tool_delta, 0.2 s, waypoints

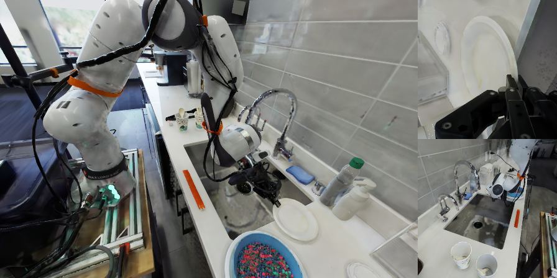R 288 537 366, 55 58 -59, -38 81 44, 7. Camera 746, 3 57 82, 100 -5 0

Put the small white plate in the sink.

R507514454499504500493
